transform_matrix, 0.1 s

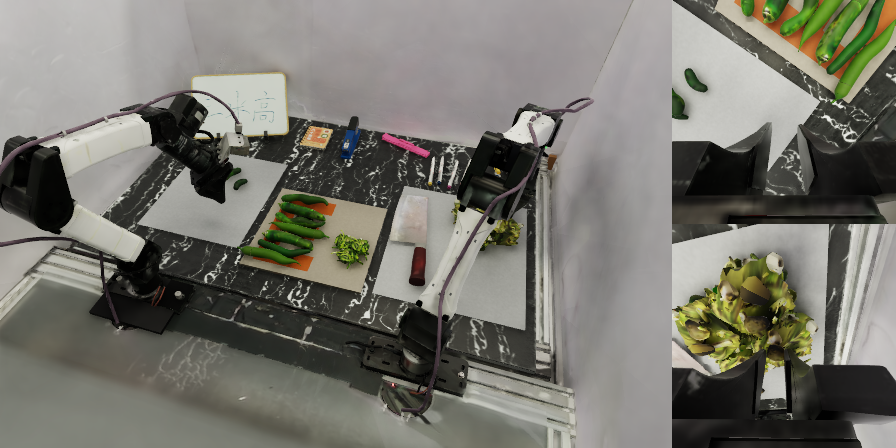R 420 -443 79, 15 -3 -99, -17 -99 0, 22. L 227 210 130, 32 -47 -82, -82 -57 0, 28. Camera -427 -285 829, 66 21 -72, 30 -95 -1
right matrix: 0.974 -0.171 0.147 0.420 -0.168 -0.985 -0.027 -0.443 0.149 0.002 -0.989 0.079; gripper: 0.022
left matrix: 0.467 -0.823 0.324 0.227 -0.674 -0.568 -0.472 0.210 0.573 0.002 -0.820 0.130; gripper: 0.028

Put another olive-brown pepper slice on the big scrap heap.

right gripper: 0.020
